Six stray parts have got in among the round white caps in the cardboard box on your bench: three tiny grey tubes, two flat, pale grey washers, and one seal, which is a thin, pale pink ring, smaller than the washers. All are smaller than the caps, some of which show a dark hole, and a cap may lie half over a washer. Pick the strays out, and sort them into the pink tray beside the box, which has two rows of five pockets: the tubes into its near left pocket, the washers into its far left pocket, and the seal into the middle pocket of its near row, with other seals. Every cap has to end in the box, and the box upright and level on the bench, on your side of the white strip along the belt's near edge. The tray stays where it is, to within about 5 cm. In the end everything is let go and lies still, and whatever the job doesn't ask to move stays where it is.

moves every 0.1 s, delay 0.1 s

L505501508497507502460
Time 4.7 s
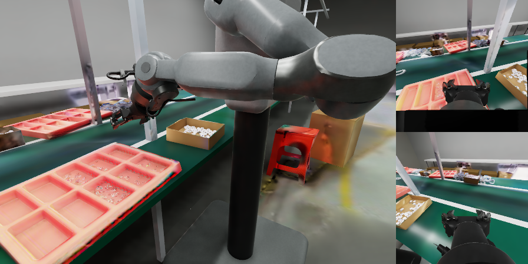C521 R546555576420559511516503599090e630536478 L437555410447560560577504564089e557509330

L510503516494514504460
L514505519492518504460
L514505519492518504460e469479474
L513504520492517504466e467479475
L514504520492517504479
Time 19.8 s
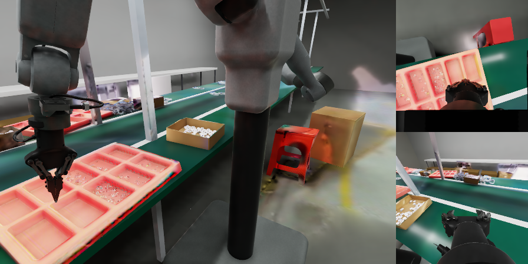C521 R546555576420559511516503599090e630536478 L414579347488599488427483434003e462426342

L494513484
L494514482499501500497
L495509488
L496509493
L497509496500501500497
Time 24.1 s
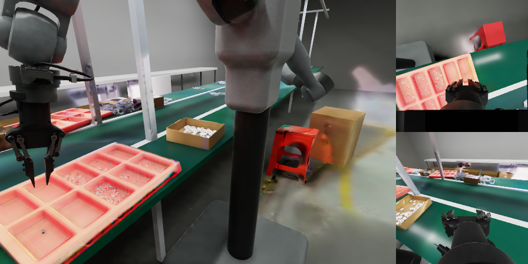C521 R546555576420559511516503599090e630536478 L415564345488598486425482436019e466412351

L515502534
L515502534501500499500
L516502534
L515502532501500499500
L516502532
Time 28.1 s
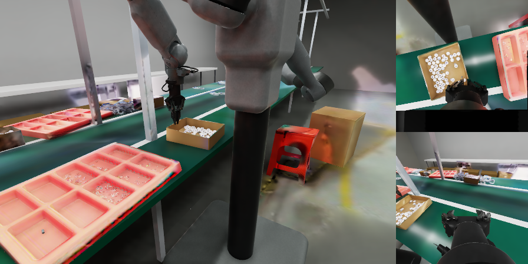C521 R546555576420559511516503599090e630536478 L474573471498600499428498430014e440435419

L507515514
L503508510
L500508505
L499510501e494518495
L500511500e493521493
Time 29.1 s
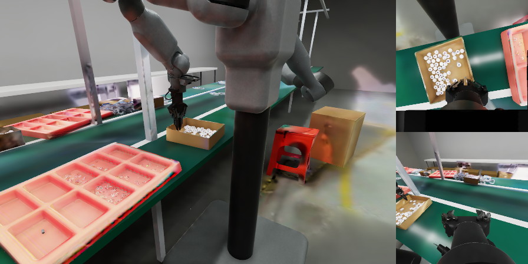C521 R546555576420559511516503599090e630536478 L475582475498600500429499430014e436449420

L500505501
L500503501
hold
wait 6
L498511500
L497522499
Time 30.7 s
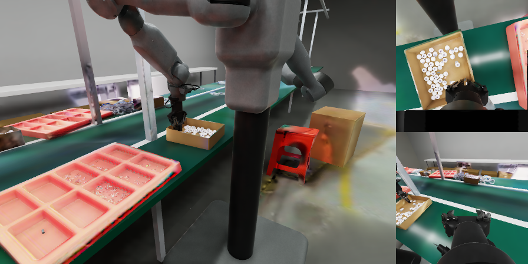C521 R546555576420559511516503599090e630536478 L475591475498600500429499430013e434459420

L501502500500500499486
L500501499500500500494
hold
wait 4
L499494499
L499488499
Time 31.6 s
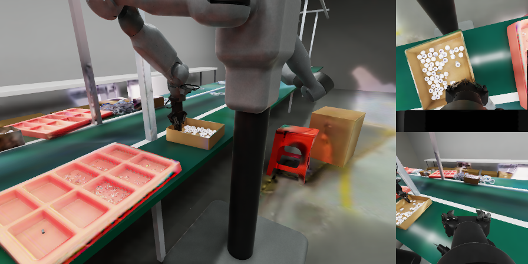C521 R546555576420559511516503599090e630536478 L475591475499600500429499430004e434459419

L500474500
L501463502
L501458503e499478483
L501459502e500479482
L502475502
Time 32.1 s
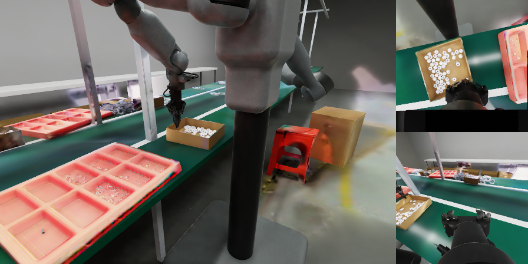C521 R546555576420559511516503599090e630536478 L474575474499600500429499429004e434451414

L501490503
L502498500
L502498500
L502498500
L501498501
hold
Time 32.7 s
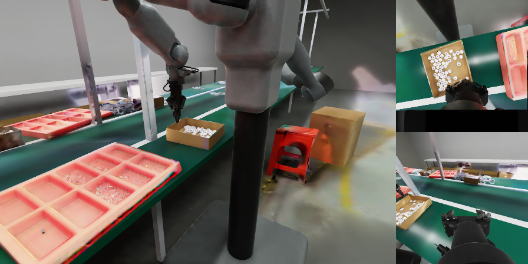C521 R546555576420559511516503599090e630536478 L475573475499600500429499429004e434448411

hold
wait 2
L495500487
L489500473500499500497
L486501464499498501497
L488501465
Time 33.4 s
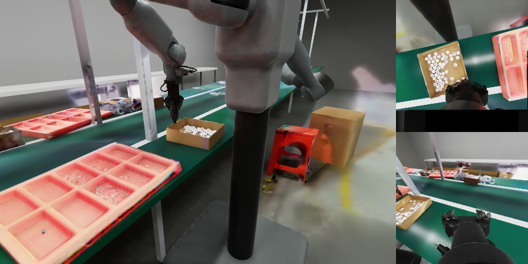C521 R546555576420559511516503599090e630536478 L471573469498600500430499429004e433447405

L489501466499499501497
L488501465
L488501465499498500497
L487501465
L488500465499499501497
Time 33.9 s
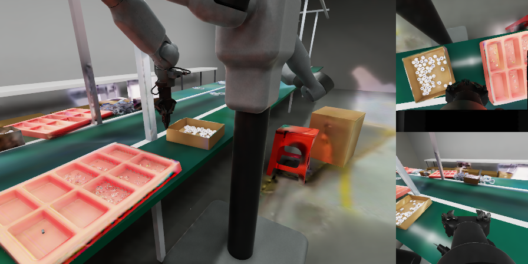C521 R546555576420559511516503599090e630536478 L463573450496600499431497427004e434445385

L488500465
L489501466499498501497
L488501466
L488501465
L488501466500498500497
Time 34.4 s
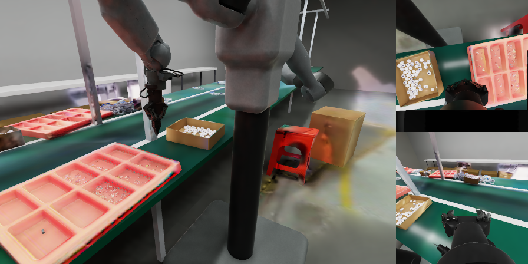C521 R546555576420559511516503599090e630536478 L457573435494600498432494426003e439444367

L488501466499498501497
L489500466
L488500466500498501497e527512454
L488501467
L489501467499498500497
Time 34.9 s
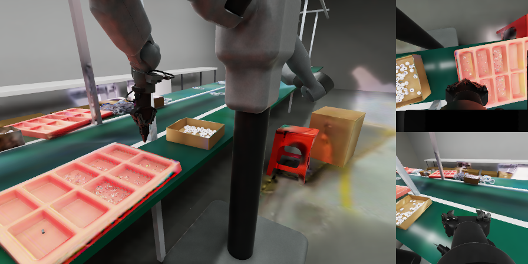C521 R546555576420559511516503599090e630536478 L450573418492600497434493425003e450449344

L488501467499498501497
L485501467
L487502468500497500497e526490481
L487502474502496501497e495428516
L478497456497498503497e495414524
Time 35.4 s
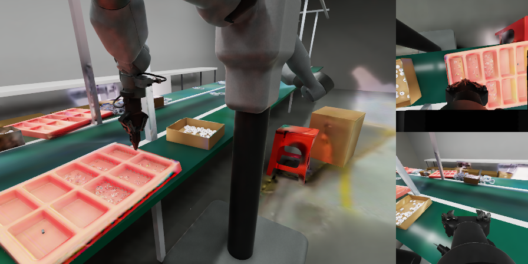C521 R546555576420559511516503599090e630536478 L443573402491600498436493424003e467455327

L484501455497498501497
L486501462498498501497
L485501462499497501497e504465515
L484501463499498502497e502467517
L484501461498498502497
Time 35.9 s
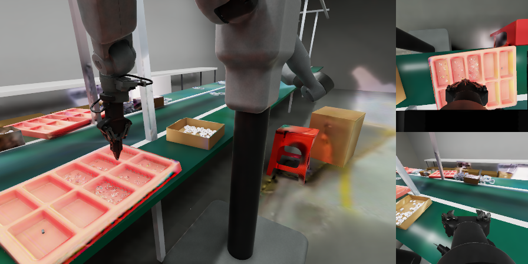C521 R546555576420559511516503599090e630536478 L436573385489599496438490422003e467430335

L488502463
L485501463499498501497
L484502463498498502497
L484503463e499492507
L485503464499498501497e498493507
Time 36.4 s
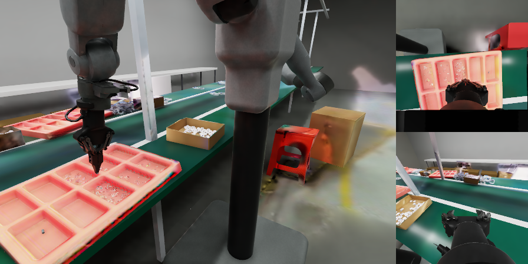C521 R546555576420559511516503599090e630536478 L429574368488599494440488421003e469422338

L485504461
L486506463498498501497
L485507463
L486509465499498501497
L487512464
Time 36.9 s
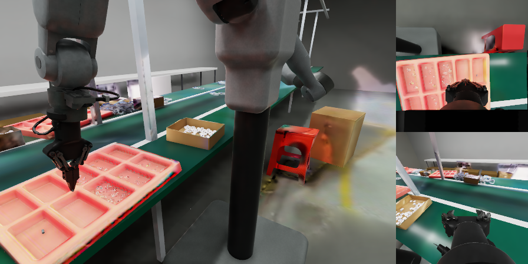C521 R546555576420559511516503599090e630536478 L420576350486599492442486420003e468422339

L487514466499499501497
L493509478
L494510482
L494514484500499501497
L494515482
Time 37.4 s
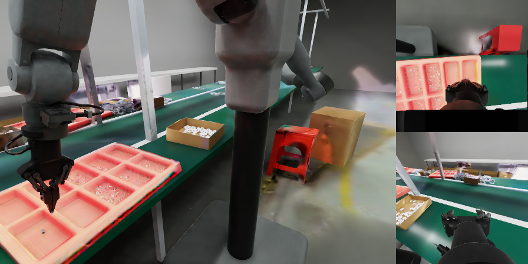C521 R546555576420559511516503599090e630536478 L416581340485598492443484419003e467427337

L497510487e494508500
L498509491e494507501
L498510495
L498510496
L499509496
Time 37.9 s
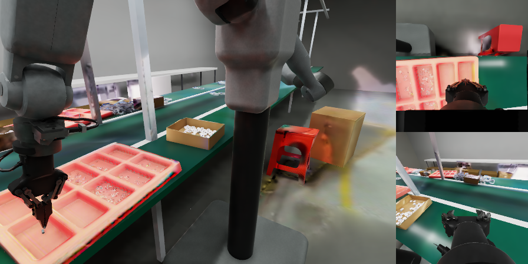C521 R546555576420559511516503599090e630536478 L414586336484598491444484419003e465432336

L499507497
L499507497
L499507497
L500507496
L500505497
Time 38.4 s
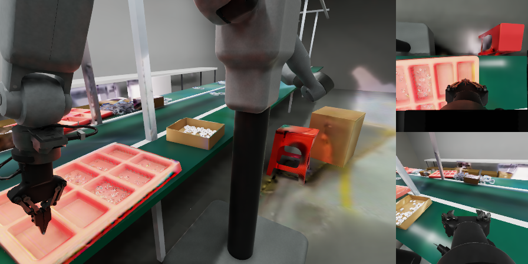C521 R546555576420559511516503599090e630536478 L414589335484598492444484419003e464435334

L500503497
L500502498
L501501498
L501501498
L501501498
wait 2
